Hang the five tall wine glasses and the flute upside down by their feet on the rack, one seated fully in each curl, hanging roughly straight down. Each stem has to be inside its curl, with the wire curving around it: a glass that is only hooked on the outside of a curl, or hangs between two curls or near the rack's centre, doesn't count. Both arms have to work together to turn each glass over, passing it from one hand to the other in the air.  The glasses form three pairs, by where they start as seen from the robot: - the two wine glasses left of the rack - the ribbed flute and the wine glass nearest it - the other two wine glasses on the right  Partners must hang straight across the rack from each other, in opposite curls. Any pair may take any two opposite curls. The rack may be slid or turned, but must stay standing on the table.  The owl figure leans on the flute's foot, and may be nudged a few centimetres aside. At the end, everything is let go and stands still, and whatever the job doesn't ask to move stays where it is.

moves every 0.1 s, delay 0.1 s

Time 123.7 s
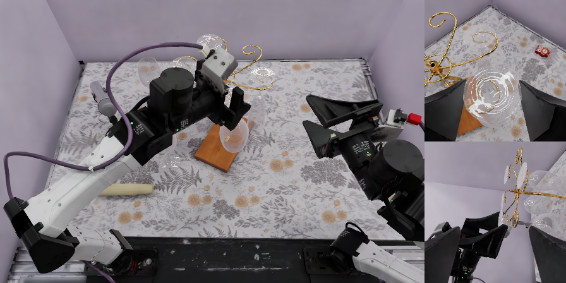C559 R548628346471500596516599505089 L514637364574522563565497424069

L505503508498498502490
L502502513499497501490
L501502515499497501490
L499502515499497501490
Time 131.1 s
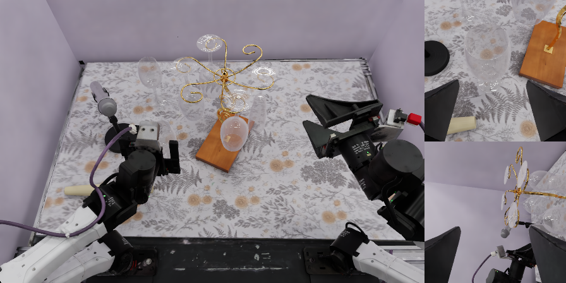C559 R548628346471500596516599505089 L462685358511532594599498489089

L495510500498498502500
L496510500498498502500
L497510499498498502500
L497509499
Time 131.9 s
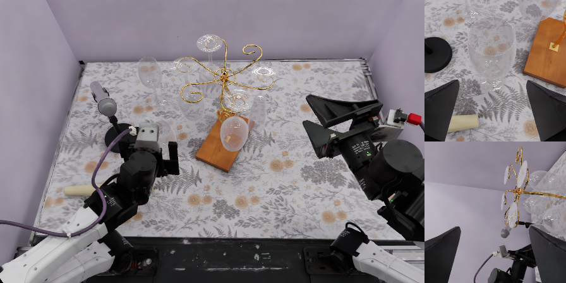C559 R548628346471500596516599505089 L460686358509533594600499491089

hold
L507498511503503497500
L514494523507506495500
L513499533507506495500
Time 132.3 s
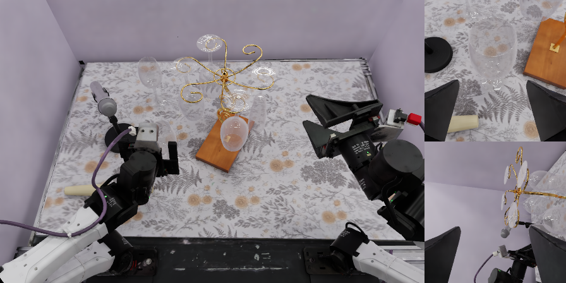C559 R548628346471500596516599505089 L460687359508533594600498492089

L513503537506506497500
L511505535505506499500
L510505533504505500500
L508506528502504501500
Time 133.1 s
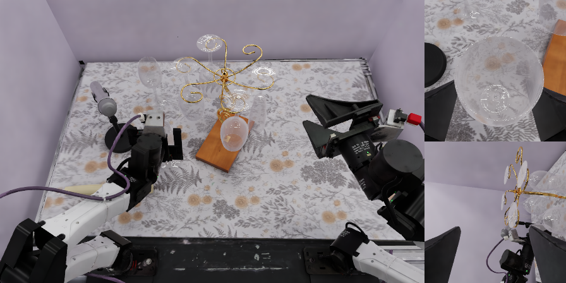C559 R548628346471500596516599505089 L460699375506536593600499494089

L505489505503504500500
L505489505503504500500
L505489505503504500500
L505489505503503500471
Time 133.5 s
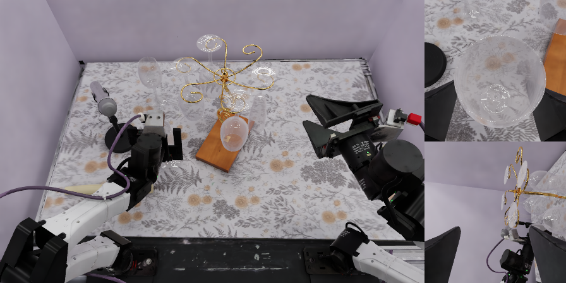C559 R548628346471500596516599505089 L460699375506537593600499494089

L506489505503503500471
L505489504503503500479
L504490504503502499487
L504490504502501499486
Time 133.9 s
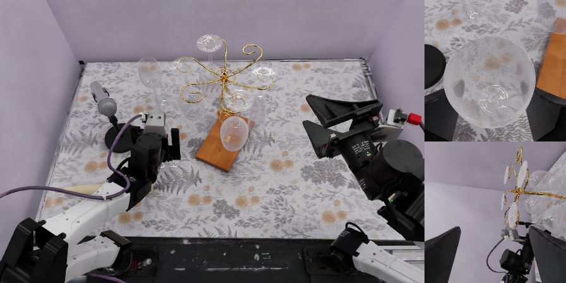C559 R548628346471500596516599505089 L461699375507536593600500492075

L503490504503500499486
L502491504
L500497501
L499504498498500501490
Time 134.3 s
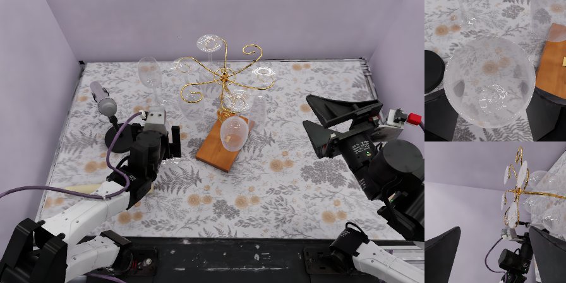C559 R548628346471500596516599505089 L461696376509534594600500491075

L498508496496500502490
L496503493494499502490
L495498489491499502490
L498484484491498496490
L500473478492497490490
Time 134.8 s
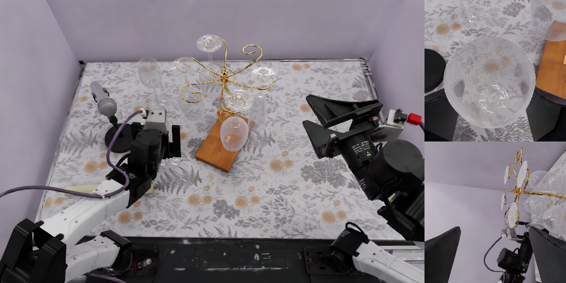C559 R548628346471500596516599505089 L461695376508537593600501491075

L501480479493497490490
L503481476493497488490
L504484474492498487490
L506480472492498485490
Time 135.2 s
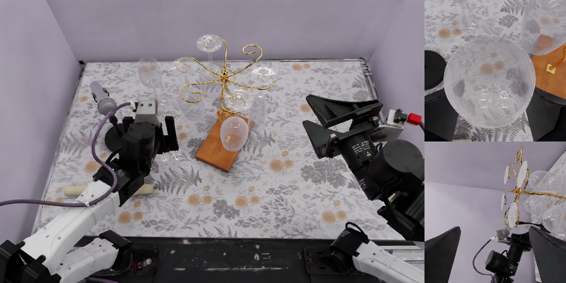C559 R548628346471500596516599505089 L462683372510537592599489494075

L506470472495497482490
L506466473496497481490
L506470473495497481490
L505472473494496481490
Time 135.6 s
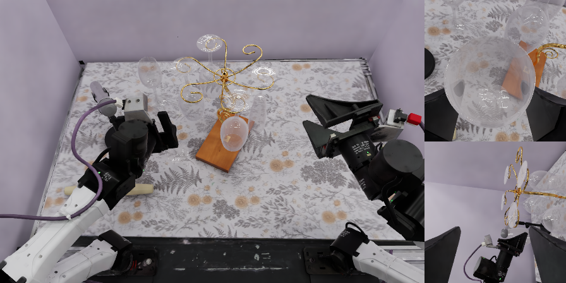C559 R548628346471500596516599505089 L464668366515533593596472495075

L506472473494496481490
L504476475494496482490
L502475477494495481490
L500474478494494480490
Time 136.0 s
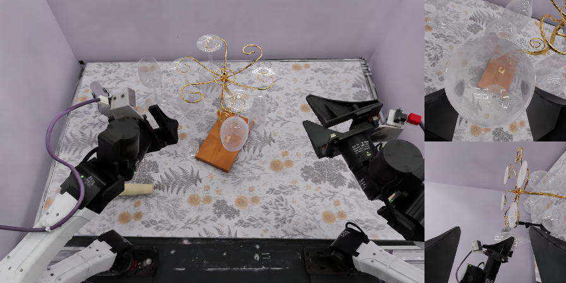C559 R548628346471500596516599505089 L467656360521530593589454495075

L500479481494494483490
L501476481495495481490
L501475481495494479490
L500484484495495483490
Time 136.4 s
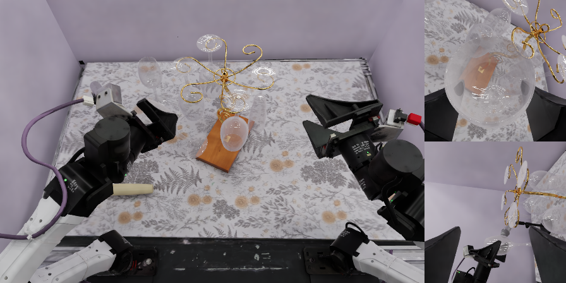C559 R548628346471500596516599505089 L469645355524527593579439497075

R506499503500504501500 L500482484495495481490
R512497507500509502500 L500482485494495479490
R512494506500514506500 L501481485494495476490
R510491505500519510500 L503478486495495474490
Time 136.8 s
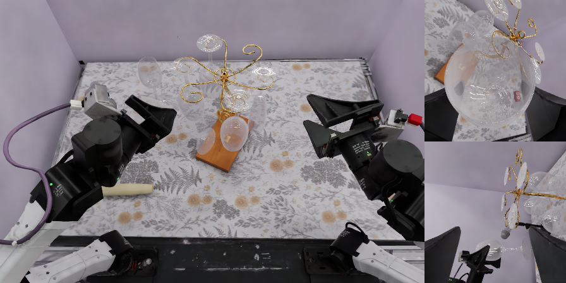C559 R550628347475499597515599504089 L471636351528522593565424499075

R493490497499516514500 L504484490494495473490
R480491493498514517500 L505488493494495473490
R487494497499513513500 L502494496495496480490
R487495496499510511500 L505496500496497480490
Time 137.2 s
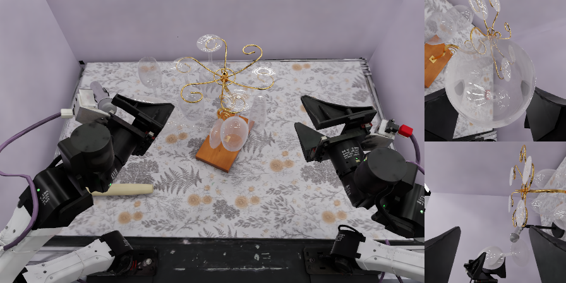C559 R541627343478499597504600502089 L473630347531518593545411502075

R487495494499507510500 L509496503497497479490
R483497491499504508500 L510497504497498480490
R475502489498499504500 L518503508497498477490
R475505491498498501500 L523506511497499476490
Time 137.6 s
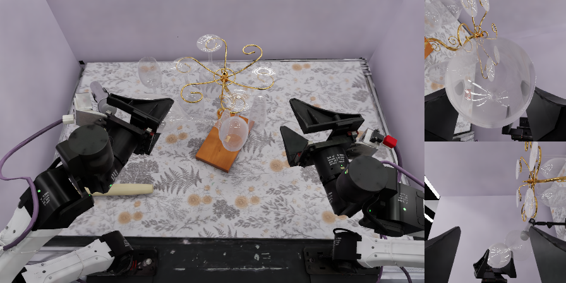C559 R536626341480498598497600501089 L474627348533514594531405503075

R484503493 L521508510497499480490
R491500494500499500500 L521505511498499481490
R497498497500500500500 L520500511499498482490
R499498498500500499500 L520502511499498484490
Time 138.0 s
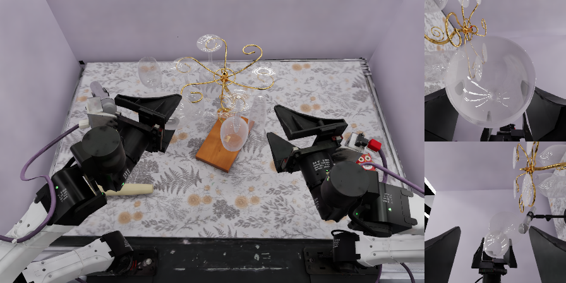C559 R531627339478499597497600500089 L480628350535509593515401504075

R498500498 L519504510499498486490
R498500498500499498500 L514506509499498489490
R498500498 L511505507500499492490
R498500498 L509504505501499494490
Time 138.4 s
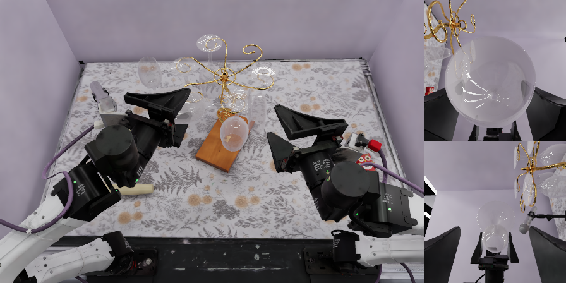C559 R531627339477499597497600500089 L486627352536504593504400503075

R498500498 L510504505502500496490
R498500498 L511506504502500497490
R498500499 L511508504
R499500499 L508509503
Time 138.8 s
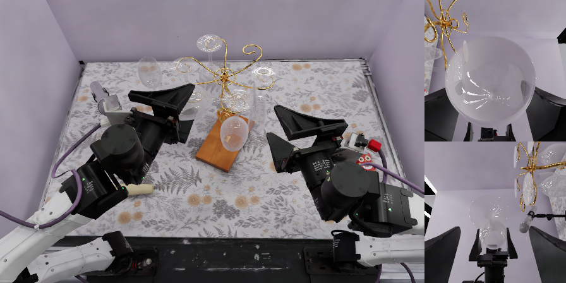C559 R530627339477499597497600500089 L489625354536499593499400500075

L505511502
L503512502
L502513502
L502513501
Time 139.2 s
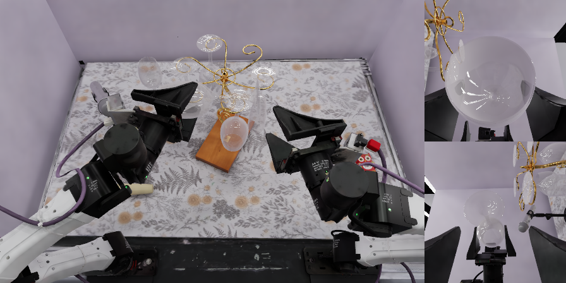C559 R530627339477500597498600500089 L489624354536498593498400499075

L503514501
L502513501
L502509501
L500504501
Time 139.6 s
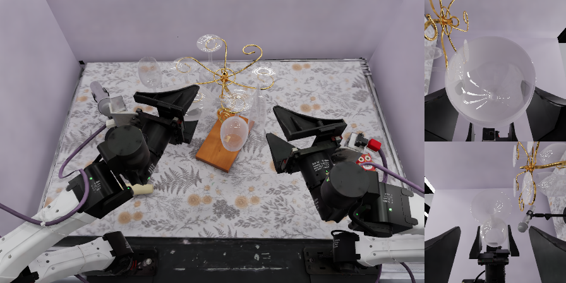C559 R530627339477500597499600500089 L490627354536500593500400500075

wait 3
R491497504501497501500
R482493509501494503500
R476493518501494503500
R475492523501494503500
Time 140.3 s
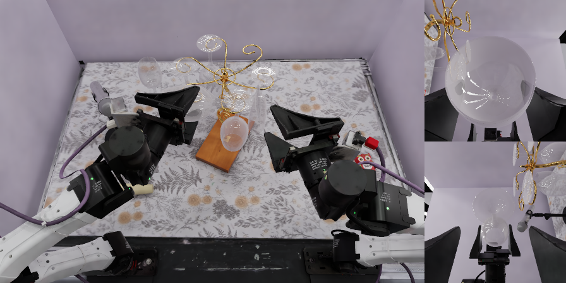C559 R528627340476500597499600500090 L490628354536500593500400500075

R480492517502494503500
R486492515502495504500
R491491513502496504500
R496489515502499505500
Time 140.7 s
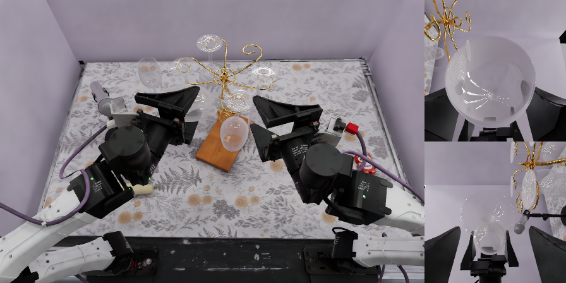C559 R522629347473501596502600499090 L490628354536500593500400500075

R496490513502499504500
R497492510502499503500
R500492509501500503500
R503491509501502504500
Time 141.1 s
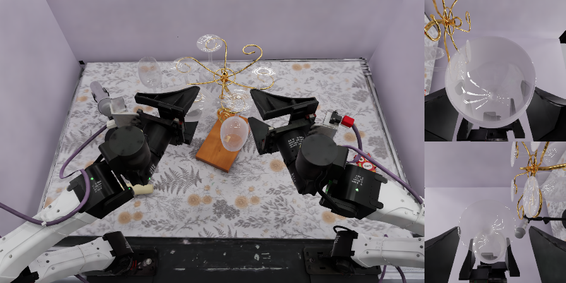C559 R521629351474502597503600499090 L490628354536500593500400500075

R504492510501502504500
R504495510501503503500
R504495509501502503500
R502494505501501503500
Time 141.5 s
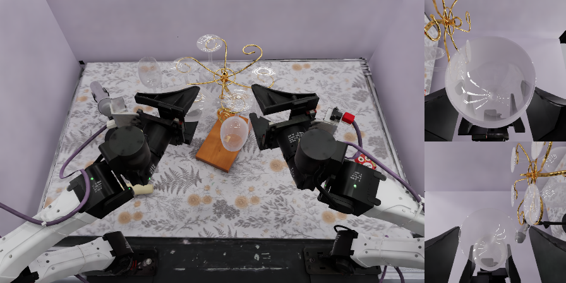C559 R522629354477502597503600499090 L490628354536500593500400500075

R502493503502500504500
R501492502502500504500
R502492502502500504500
R502493502501500504500
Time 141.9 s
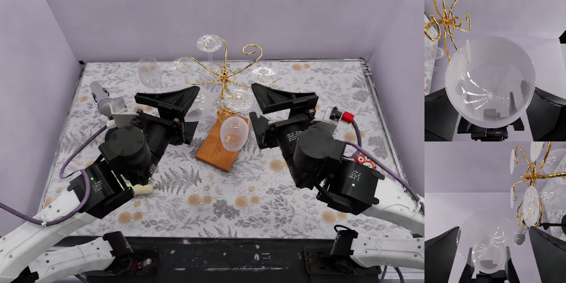C559 R522629354477502597503600499090 L490628354536500593500400500075

R501494501501500503500
R500496500
R500496500
R500497500
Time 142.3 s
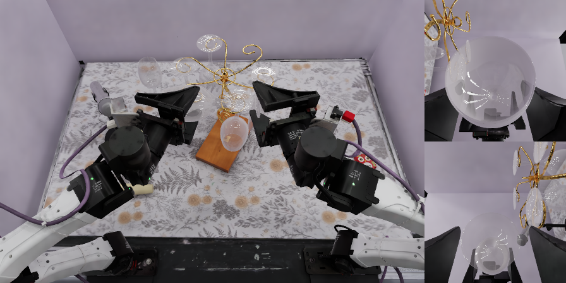C559 R522628355477501597501600500090 L490628354536500593500400500075

hold
hold
hold
hold
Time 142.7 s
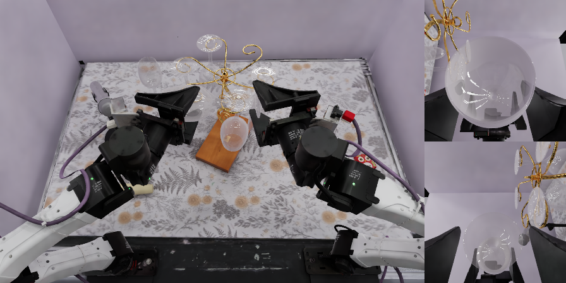C559 R522627355477500597500600500090 L490628354536500593500400500075

hold
hold
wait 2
R500502500500500500466
R500502500500500500466
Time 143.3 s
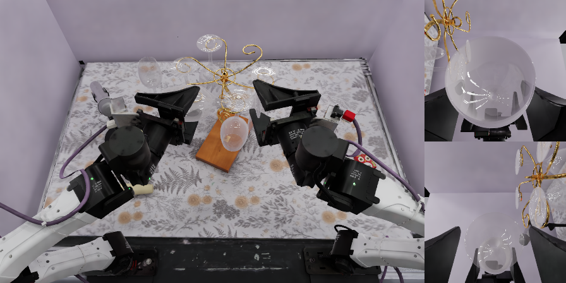C559 R522627355477500597500600500085 L490628354536500593500400500075

R500502500500500500475
R500502500500500500488
R500502500500500500488
R500501500500500500488
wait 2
L500500500501500500515
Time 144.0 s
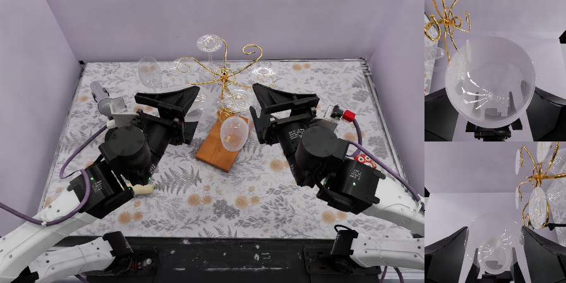C559 R522627355477500597500600500069 L490628354536500593500400500075

L500500499501500500515
L500500500501500500514
L500503500
L501506501
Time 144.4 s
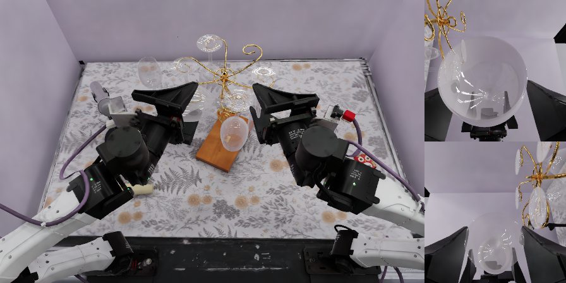C559 R522627355477500597500600500069 L490626354536498593497400499089

L502506501
L501506501
L499508502498499503500
L497510504497497504500
L488513496496494505500
L480517489496491507500
L476518475496492509500
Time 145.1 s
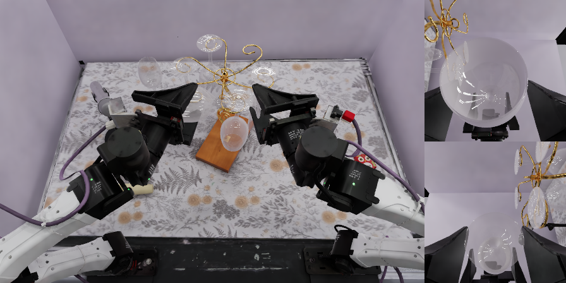C559 R522627355477500597500600500069 L489627354534499594499400500089

L475517465497494510500
L478516471497495510500
R500502499500499498490 L479519478497498516500
R499503499500499497490 L478521485497500522500
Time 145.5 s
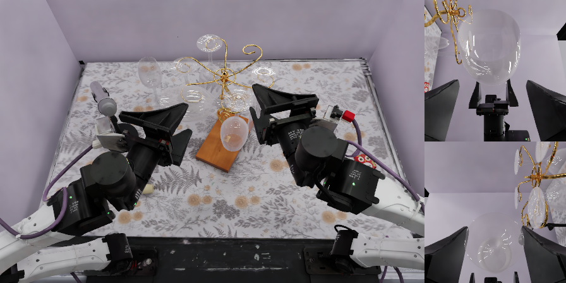C559 R522627355477500597500600500069 L484628342536500593500400500089

R500507496500496490490 L472519491496502529500
R503509494501494484490 L463508492496505530500
R510509490502492477490 L462498497498509529500
R518506488504491474490 L467498501498514529500
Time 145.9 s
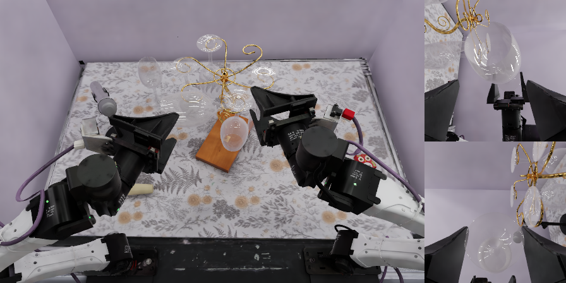C559 R523629354474502596510600500069 L473629341533510594521402503089

R521504487505491474490 L477501508499515529500
R521502487505490475490 L487499513500517528500
R515502488504491477490 L499499513501518524500
R513502489504490478490 L502501518500517523500
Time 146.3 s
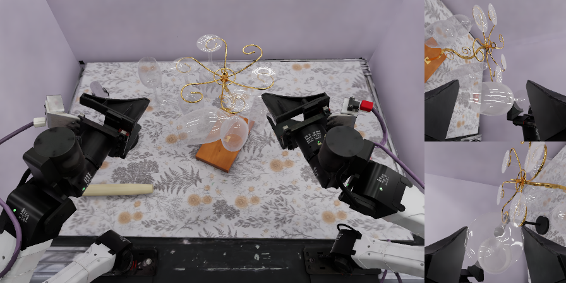C559 R530630351468505595530595506069 L461627349529517594543410504089

R512498489505490479490 L498501521501514521500
R514493490506491481490 L492496523502510519500
R515489489508490482490 L489497529502507519500
R514487490508489483490 L490498532502507519500
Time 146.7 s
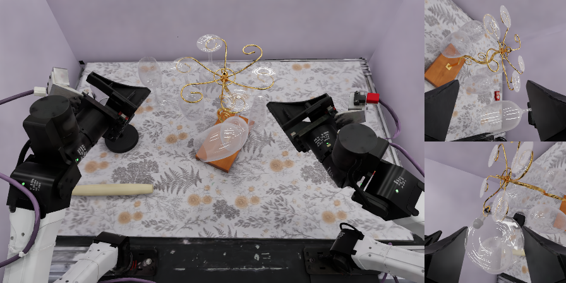C559 R534633350463509593546588509069 L458629357531524592557418503089

R514488491508489483490 L491499534502506519500
R512487492509489483490 L490502536501505519500
R510487492509488483490 L490502537502504519500
R510487492510488483490 L489502539502504519500
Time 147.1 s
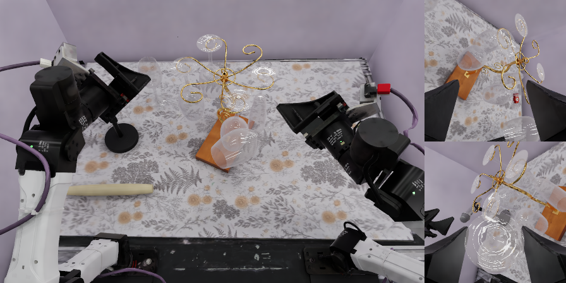C559 R539633350459511591558579517069 L456633369530533590569428503089

R511485495511488484490 L490503539502503518500
R511484497512488484490 L490503540503503518500
R510482498513488484490 L491505540503502518500
R509481501514488484490 L491507541504502518500
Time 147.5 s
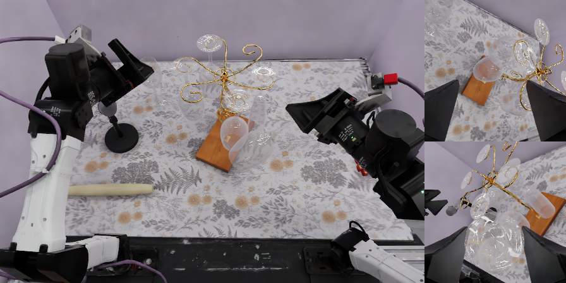C559 R546632351456512589570567526069 L454640383528543586581441503089

R508479504515489483490 L491507542505501518500
R509480508515491483490 L492508542505501518500
R509482515515492482490 L493510541505500518500
R509483520514493482490 L495512540505501518500
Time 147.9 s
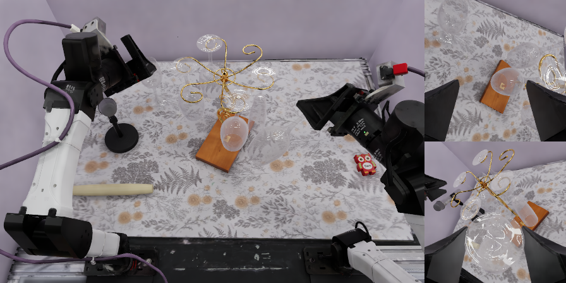C559 R551630354453511587577553535069 L452649395522549584589454504089

R511481523515495482490 L496514539505501517500
R510478529516496482490 L494515538505499517500
R510477533517497482490 L492516538506497517500
R511477538517498481490 L491517538506496518500
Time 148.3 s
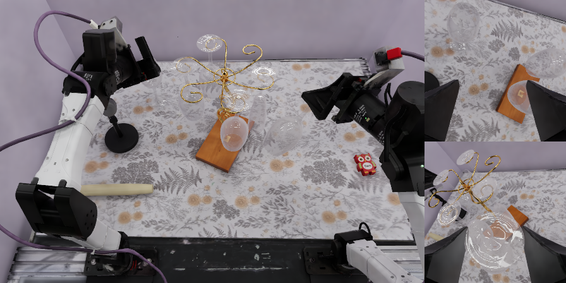C559 R555632363454514587583540538069 L452658403517554583594466503089

R508478542516498482490 L488519538505493518500
R505480544515497482490 L485524537504491518500
R502478545515497483490 L483527536503489518500
R501477531514497487490 L485516526504491514500
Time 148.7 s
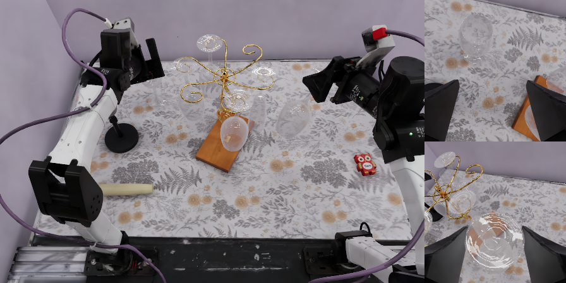C559 R558633378455518588589523541069 L450668414503555584598482508089

R499479532512498488490 L487516523503492513500
R497481533511499489490 L489518520502492512500
R496481541510499488490 L491524522500492512500
R490486546508499488490 L495528519498494510500
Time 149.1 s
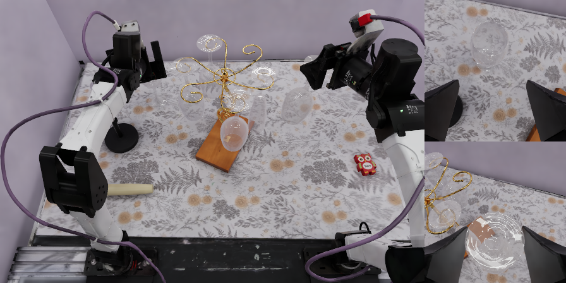C559 R558634387455519587589514543069 L447674419494554584599491513089

R486489547507499488490 L497525515497496508500
R483488543507499489490 L499516511498498506500
R480488540507500490490 L499505508501499504500
R478488538506501491490 L500498506502499502500
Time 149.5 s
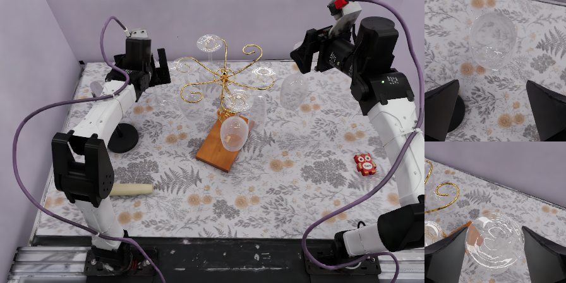C559 R553636403455524586589504545069 L447684422488559580599498516089

R476488536505502492490 L500494505503499501500
R472491533503503494490 L499494505
R470494530502505495490 L499495504
R470496526501506496490 L499495504
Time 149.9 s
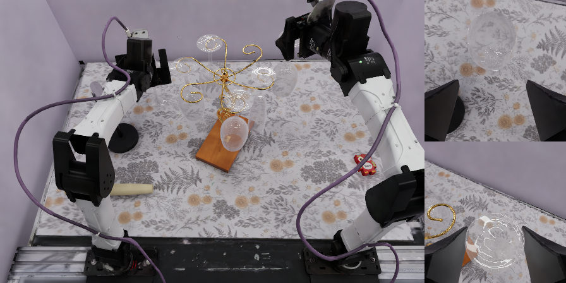C559 R545637414457526586589499545069 L448684422488559580599498516089

R468495522501506498490 L499495504
R471493518501506499490 L499495504
R475492513501506500490 L499496503
R478490510501505501490 L499497503
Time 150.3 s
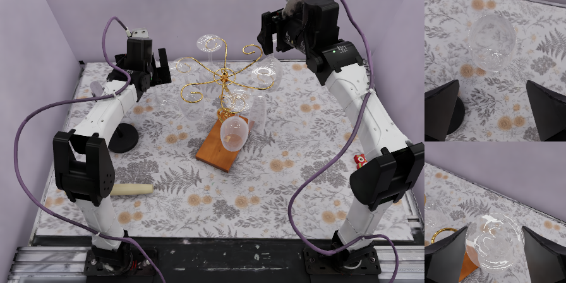C559 R535639420459528587590497543069 L448684423488558581599498516089

R485490506501505501490 L500497502
R488488505502503502490 L500498502
R489488503503502502490 L500497501
R488486503503500502490 L500497501
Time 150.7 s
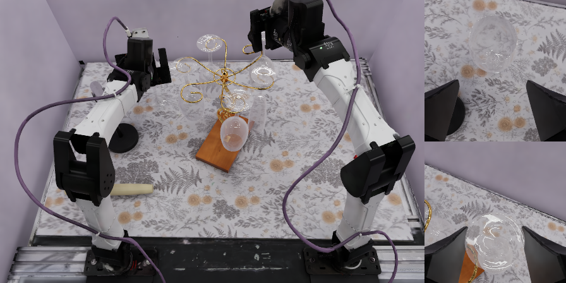C559 R530640422461530587591497542069 L447684423487558581599499517089

R487485502504500502490 L500497501
R486484502504499502490 L500497501
R486486501504499502490 L500498501
R486485502504499502490
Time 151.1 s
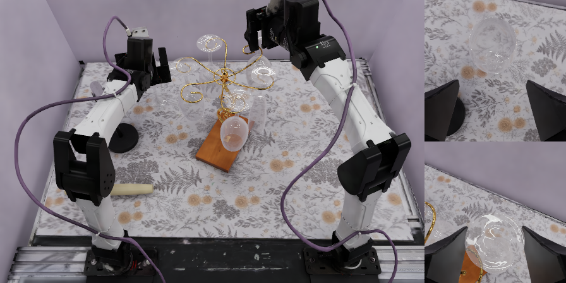C559 R527640423460529587590497543069 L447683424487557581599499517089

R488486502504499502490
R491485501503500502490
R493485500503500502490
R494485499503500502490
